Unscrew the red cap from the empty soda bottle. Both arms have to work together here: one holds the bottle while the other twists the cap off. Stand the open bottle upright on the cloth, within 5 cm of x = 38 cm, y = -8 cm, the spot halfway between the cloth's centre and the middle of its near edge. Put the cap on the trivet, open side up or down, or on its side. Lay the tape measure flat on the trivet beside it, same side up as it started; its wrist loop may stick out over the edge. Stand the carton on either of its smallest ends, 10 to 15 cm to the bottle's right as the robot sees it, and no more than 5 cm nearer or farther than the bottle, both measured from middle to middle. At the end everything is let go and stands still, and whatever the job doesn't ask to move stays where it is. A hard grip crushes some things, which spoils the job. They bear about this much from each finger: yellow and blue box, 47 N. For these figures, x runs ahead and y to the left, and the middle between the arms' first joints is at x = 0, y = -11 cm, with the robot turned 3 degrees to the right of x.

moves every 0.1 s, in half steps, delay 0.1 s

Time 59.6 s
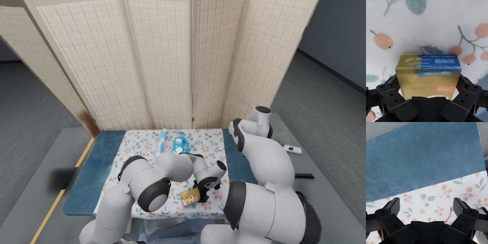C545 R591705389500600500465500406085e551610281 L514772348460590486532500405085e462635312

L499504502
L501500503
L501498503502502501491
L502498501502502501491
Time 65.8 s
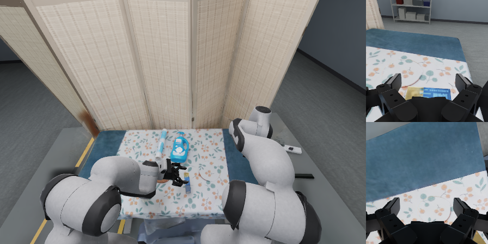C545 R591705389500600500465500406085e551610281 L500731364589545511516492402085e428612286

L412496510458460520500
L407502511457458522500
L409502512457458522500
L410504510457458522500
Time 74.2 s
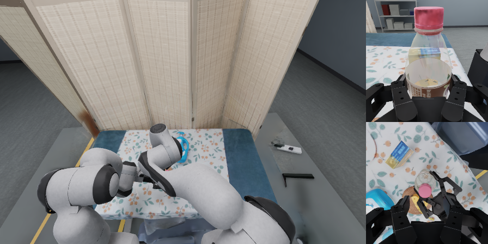C545 R471704362500600500431499428055e536611265 L474740361594535498498500400057e420616300

hold
R502510501
R503520502
R503538502
R503548502
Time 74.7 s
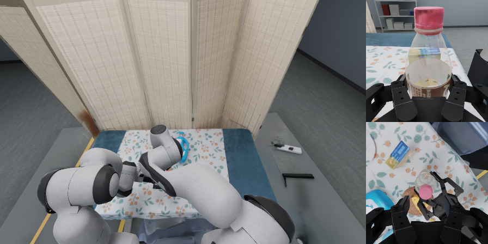C545 R472708362500600499431499428055e536611266 L474740361594534498498500400057e420616300

R502546501
R500538500
R499520502
R500514500
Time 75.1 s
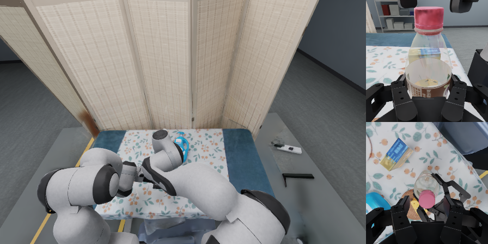C545 R472715362500600500431499428055e535611269 L474740361594534498498500400057e420616300

R500506500501502498460
R500504500501502498460
R499500502500500500460
R501500503500500500460
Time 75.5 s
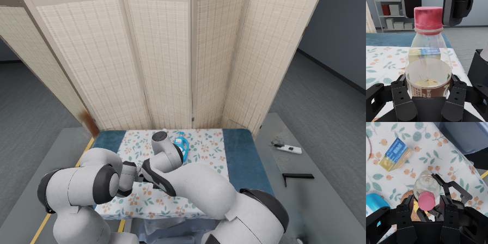C545 R472716362500600500430500428039e535611269 L474740361594534498498500400057e420616300

R502500501500500500466
R500500500500500500473
R500500500500500500473
R500500500500500500473
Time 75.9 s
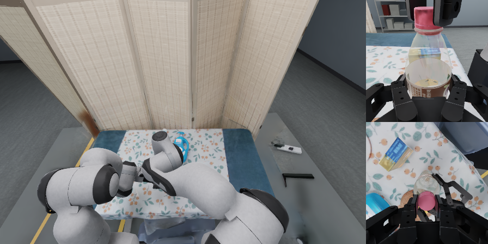C545 R472716362500600500430500428027e535611269 L474740361594534498498499400057e420616300

R500500500500476500490
R500500500500452500490
R500500500500428500490
R500500500500414500490
R500500500499410502490
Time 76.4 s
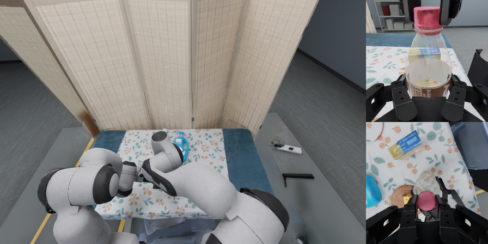C545 R472716362501600500465501406027e536611270 L474740361594534498498500400057e420616300

R502500501499410502490
R502498501500410500490
R500496500500410500490
R500494500500408500490
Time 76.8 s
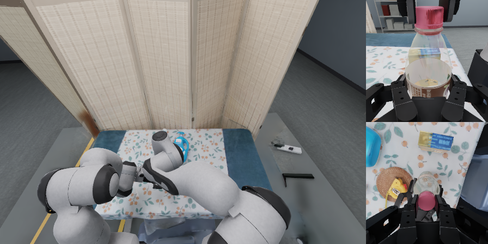C545 R472716362500600500533500405027e537610271 L474740361594534498498500400057e420616300

R500494500497410501490
R500494500498410499490
R500494500498410499490
R501498498500410500490
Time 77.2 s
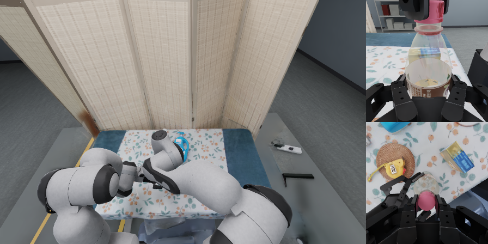C545 R472715362501600500585500448027e539610272 L474740361594534498498500400057e420616300

R503498499499410502490
R503500499499428502490
R502500501500448500490
R500502500500474500490
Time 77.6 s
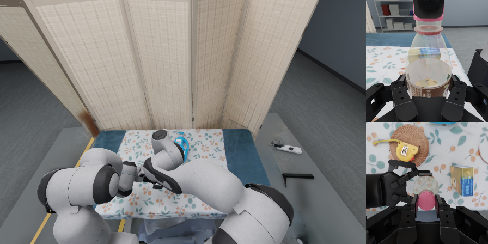C545 R472715362500600500600500508027e540610272 L474740361594534498498500400057e420616300

hold
hold
hold
hold
R501492498
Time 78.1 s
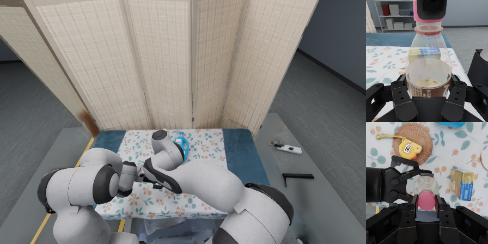C545 R472715362500600500599500511027e540610272 L474740361594535498498499400057e420616300

R501484498
R501462498 L500502500
R501446498
R492460523497508501490
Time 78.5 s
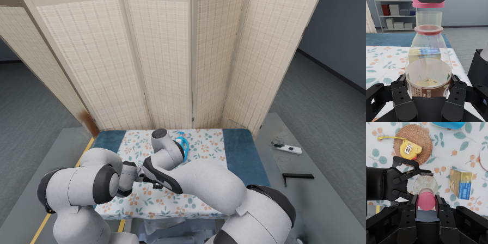C545 R472710362500600501599500510027e540610272 L474740361594534498498500400057e420616300

R484484547494514501490
R473526585491522499490 L500502500500500500528
R467546605489528498490 L500502500500500500528
R462554609490530501490 L500502500500500500528
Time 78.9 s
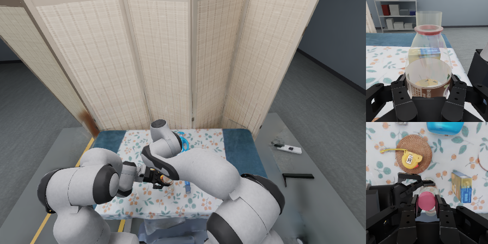C545 R469710374499600497600501497027e536611282 L474740361594534498498500400061e420616300

R462552602492528502490 L499502502500500500521
R470554586493522500490 L499500502500500500512
R471562574494520498490
R479576558494516498490 L490496501
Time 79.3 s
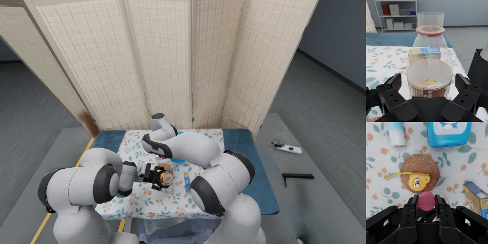C545 R462723393497600491598501478027e528619306 L474740361594534498498500400085e420616301

R483580548497512501490 L481494500
R489588528499508502490 L456482498
R492594516 L440470497
R497602505 L420458495
